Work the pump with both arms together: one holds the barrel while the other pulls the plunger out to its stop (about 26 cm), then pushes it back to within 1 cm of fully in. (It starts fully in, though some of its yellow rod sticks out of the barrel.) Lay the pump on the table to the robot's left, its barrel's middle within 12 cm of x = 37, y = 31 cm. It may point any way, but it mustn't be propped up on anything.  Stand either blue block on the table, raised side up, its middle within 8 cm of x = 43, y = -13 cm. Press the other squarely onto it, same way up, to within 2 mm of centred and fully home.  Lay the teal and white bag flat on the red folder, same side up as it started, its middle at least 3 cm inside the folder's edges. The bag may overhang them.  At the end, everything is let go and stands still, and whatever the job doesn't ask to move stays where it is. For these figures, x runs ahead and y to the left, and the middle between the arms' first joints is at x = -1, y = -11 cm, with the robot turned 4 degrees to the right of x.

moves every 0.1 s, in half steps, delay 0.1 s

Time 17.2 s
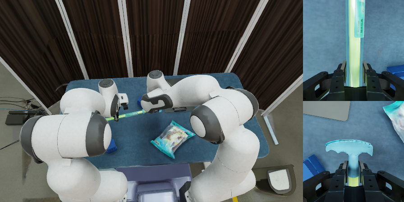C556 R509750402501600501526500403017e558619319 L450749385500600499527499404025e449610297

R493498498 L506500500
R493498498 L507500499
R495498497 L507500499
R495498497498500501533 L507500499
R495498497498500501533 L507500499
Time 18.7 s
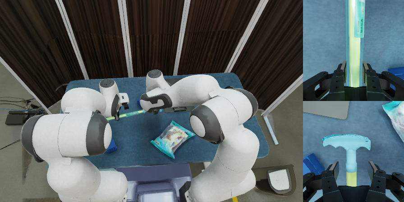C556 R508749401501600499526499403050e558619319 L451749386500600500528500404025e449611298

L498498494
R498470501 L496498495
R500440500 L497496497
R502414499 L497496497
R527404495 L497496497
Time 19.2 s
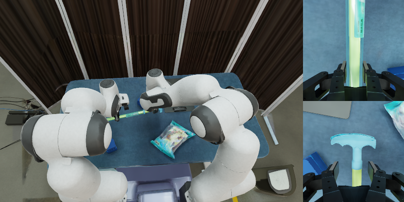C556 R507747403500600500526500403050e559618318 L451750386500600499527500404025e449611298

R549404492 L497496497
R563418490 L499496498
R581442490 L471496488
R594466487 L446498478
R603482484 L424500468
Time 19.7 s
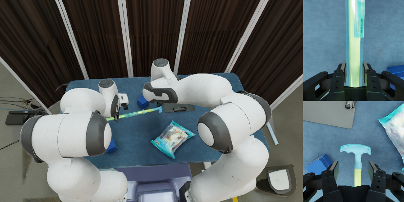C556 R515732405499600501526502403050e562614310 L449749385500600499527499404025e449610297

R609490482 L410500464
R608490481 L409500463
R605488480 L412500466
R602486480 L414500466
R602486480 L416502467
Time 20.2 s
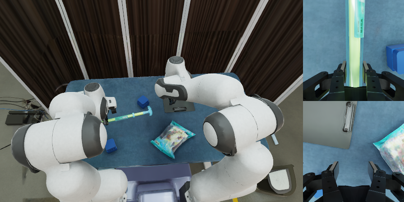C556 R534730408500600501526501403050e566613307 L433749378501600498527498404025e446610293

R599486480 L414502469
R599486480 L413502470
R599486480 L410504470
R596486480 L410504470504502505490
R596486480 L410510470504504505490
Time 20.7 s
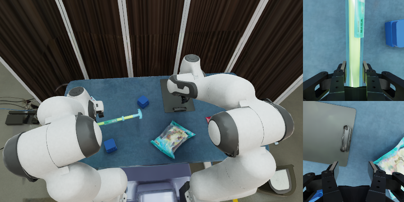C556 R552729409500600501526501403050e570612304 L417750372502600498528498404025e444609290

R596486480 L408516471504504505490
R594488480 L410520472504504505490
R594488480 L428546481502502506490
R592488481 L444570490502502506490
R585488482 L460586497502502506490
